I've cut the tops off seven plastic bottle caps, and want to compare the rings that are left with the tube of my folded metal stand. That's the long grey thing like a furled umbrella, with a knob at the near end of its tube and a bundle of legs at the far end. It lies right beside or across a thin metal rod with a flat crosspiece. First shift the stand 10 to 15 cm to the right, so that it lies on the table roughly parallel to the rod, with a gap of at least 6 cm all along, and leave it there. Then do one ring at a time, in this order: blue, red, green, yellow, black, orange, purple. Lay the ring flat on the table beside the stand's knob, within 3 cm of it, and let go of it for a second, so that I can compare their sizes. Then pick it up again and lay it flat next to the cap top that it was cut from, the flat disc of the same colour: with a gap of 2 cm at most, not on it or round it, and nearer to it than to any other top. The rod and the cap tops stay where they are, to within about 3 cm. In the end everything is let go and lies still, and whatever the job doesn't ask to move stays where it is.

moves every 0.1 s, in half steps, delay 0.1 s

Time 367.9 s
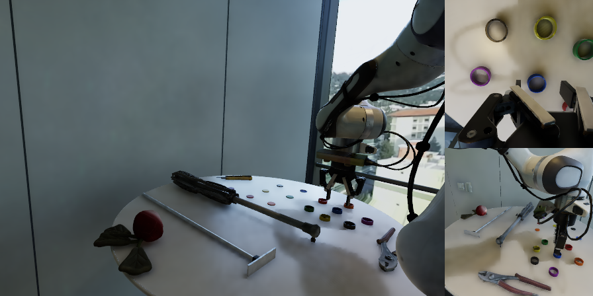C509 R600577449497600500428498570061e594463338

R511502514501504494500
R512502512499504493500
R510502511499504493500
R510500511499504493500
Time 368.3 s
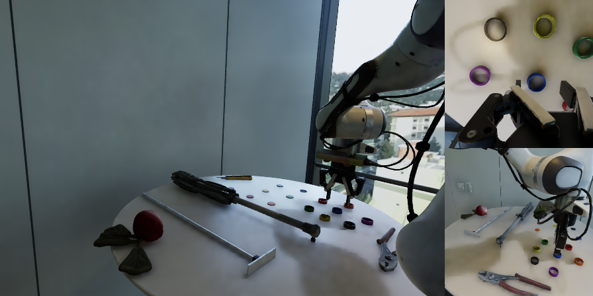C509 R601577449498600500429499570061e594463339

R507498510
R503498508
R498498504
hold
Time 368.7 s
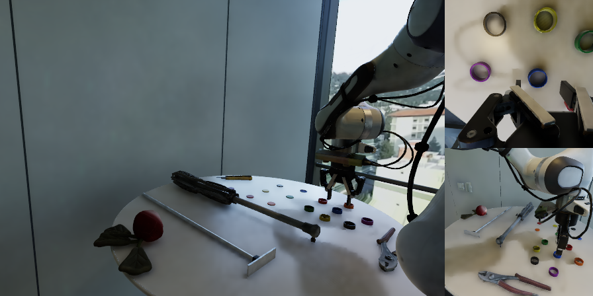C509 R602577450500600500430500571061e594463340

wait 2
R500498496
R500500496
R500500496
R500500496
R500500496
R500498496
R502506496
R502512496
R502526496
R500540496
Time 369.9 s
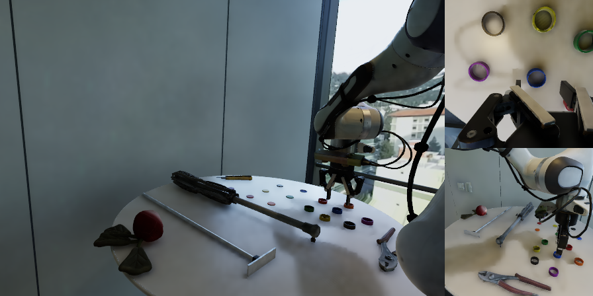C509 R602578450501600500430501571061e593464341

R501546498
R499546502
R499536506
R499526506505498504500
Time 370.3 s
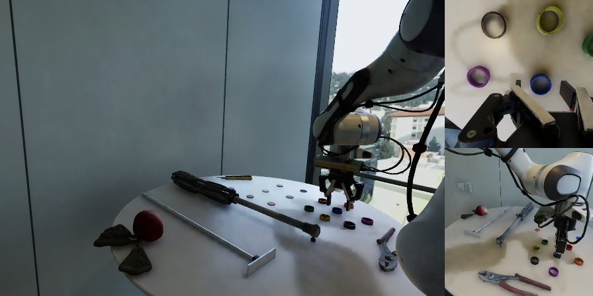C509 R602583449502600498430503571061e593464343

R499516506505500504500
R497510505506500505500
R495508506506498505460
R495508506506498505460
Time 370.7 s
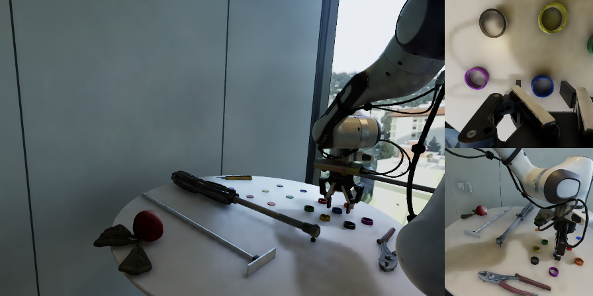C509 R602584450502600498430503571057e592464344

R496508505505498504460
R496506505505498504460
R495506502505498504462
R496506500503498504467
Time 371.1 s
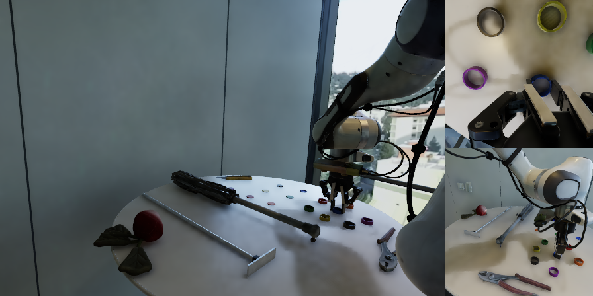C509 R602585450501600500430501571032e592464344

R496490498501498503467
R497474496501498503467
R490442484
R481410474
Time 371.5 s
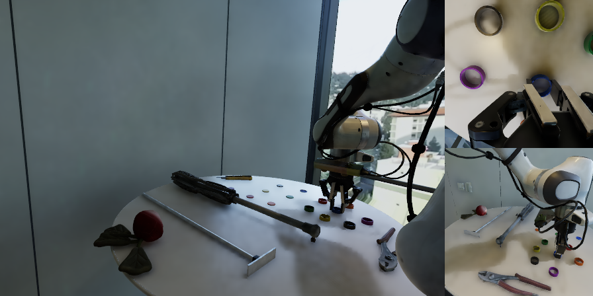C509 R602584451500600501430500571032e593464342

R457400436
R434402401
R416428368
R407454349496504494490
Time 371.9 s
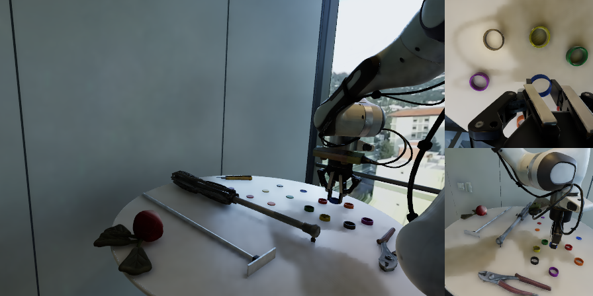C509 R593572443497600501428497570032e595463330

R407474340496504494490
R411484340499506493490
R425486353499506493490
R436486367499506493490
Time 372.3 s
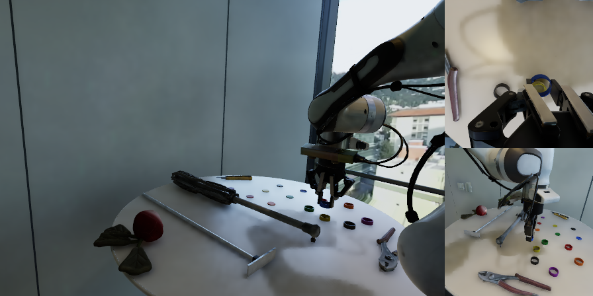C509 R577571422497600500428498570032e598463312

R461484400501506494490
R477484427501506494490
R492484455501506494490
R502486472498506495490
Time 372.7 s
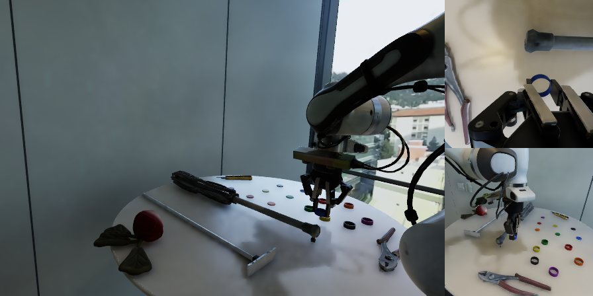C509 R570570411498600501428497569032e601466300

R504486482498506495490
R506488487496506494490
R505488489496506494490
R505488489496506494490
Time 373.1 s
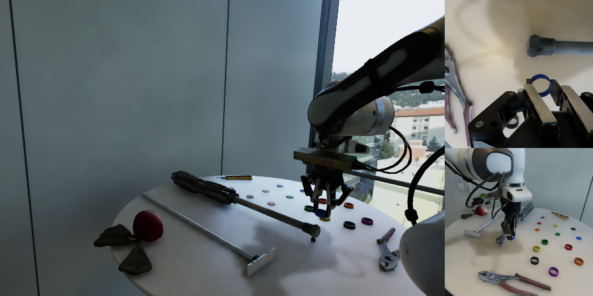C509 R570570410498600501429497570032e602467298

R505486494498504495490
R505486498
R504490502
R504494502
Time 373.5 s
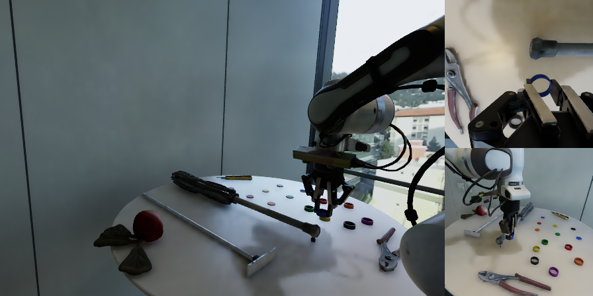C509 R571569409499600501430499571032e602467297

hold
hold
hold
hold
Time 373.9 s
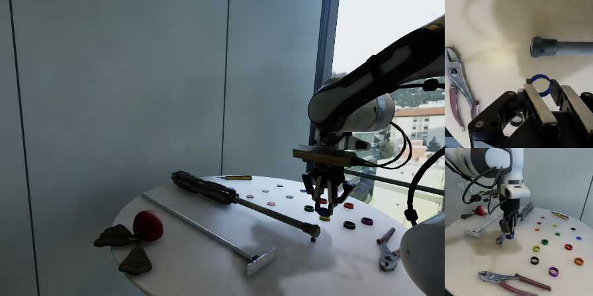C509 R571569409500600500430500571032e602467298

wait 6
R499510502
R499518502
R499540502
R498558504
R499572506
R499578506
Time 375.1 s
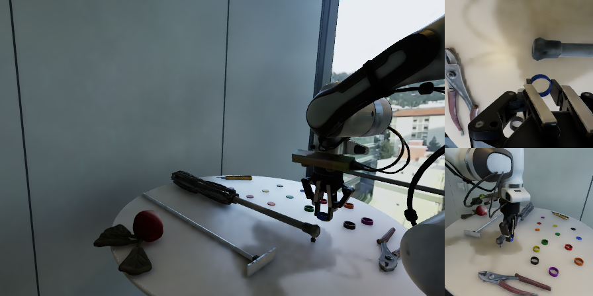C509 R571574408501600499430501571032e601466300

R501570503
R500560500
R500542500
R500528500
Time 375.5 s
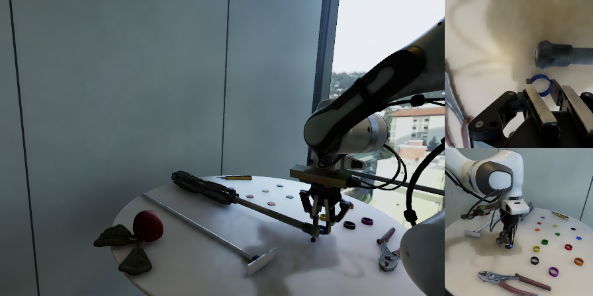C509 R571583408501600498429502571032e600465305

R500516500505502503490
R501510503505502503490
R500508504505502503540
R500508504505502503540
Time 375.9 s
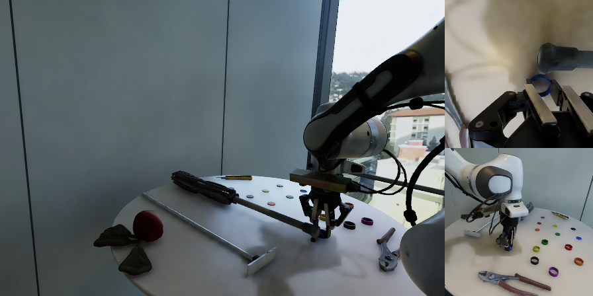C509 R571584407501600497429503571032e599464305

R500508504505502503540
R500508504505502503535
R501508503505502503526
R502506501504502502516
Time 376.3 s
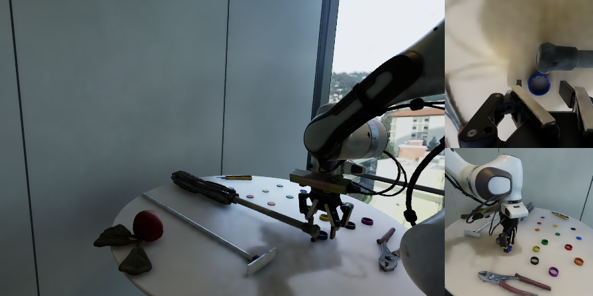C509 R570585408500600499430501571068e599464305

R503502499502500501507
hold
hold
hold
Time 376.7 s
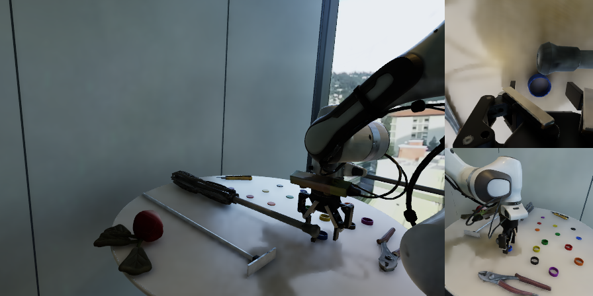C509 R571585408500600500430500571075e600464305

hold
hold
hold
hold
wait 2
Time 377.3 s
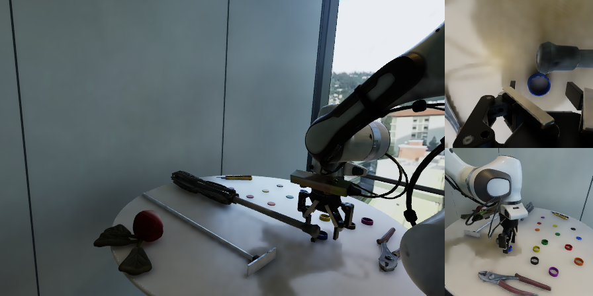C509 R571585408500600500430500571075e600465305

R500502500500500500460
R500504500500500500460
R500504500500500500460
R500502500500500500460
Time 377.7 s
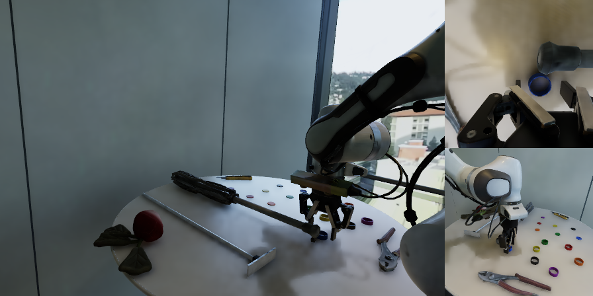C509 R571585408500600500430500571052e600465305

R499502502500500500460
R499500502500500500460
R499500502500500500467
R499500502500500500467
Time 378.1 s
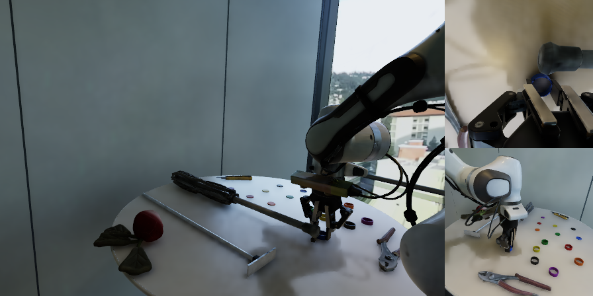C509 R571585407500600500430500571032e600465305

R498486504500500500467
R500470504
R504442529
R512420550
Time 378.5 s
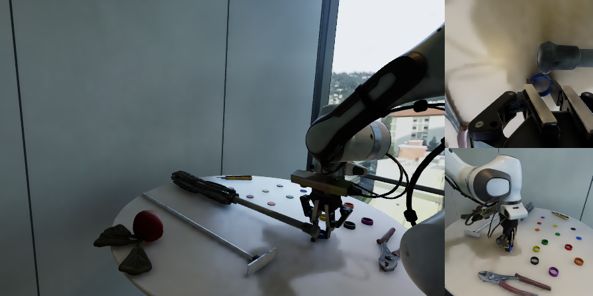C509 R571583409499600501430499572032e600465305

R525418589
R536430622
R542460647492496498490
R545488664490496498490
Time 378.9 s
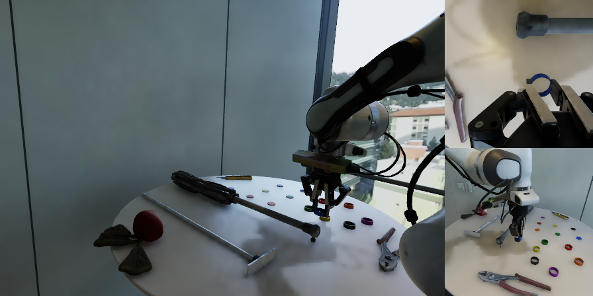C509 R575571423498600506431495572032e598464310

R543508672486496496490
R538516679486496496490
R532516683487496499490
R527514683488496501490
